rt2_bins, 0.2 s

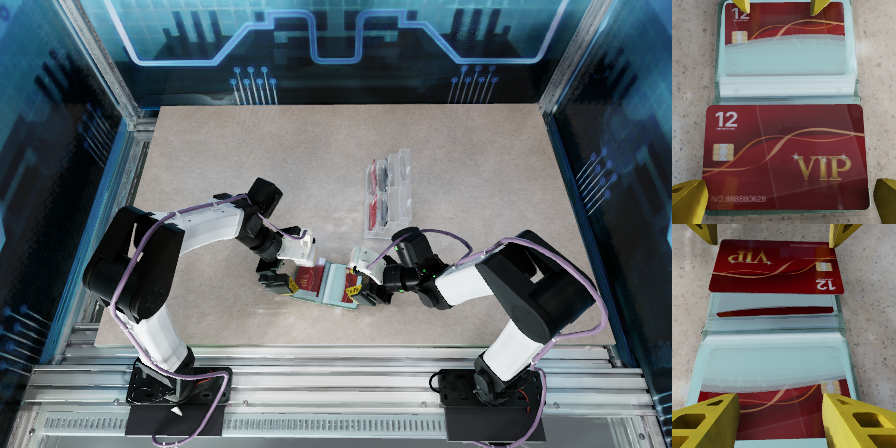R 220 -40 28, 18 79 -58, 98 -21 2, 40. L 242 81 42, -14 -56 -82, -98 21 2, 84. Camera -169 -12 933, 51 1 -86, 1 -100 -1

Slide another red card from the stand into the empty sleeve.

0 128 128 128 128 128 128 141 128 128 128 128 128 128 42
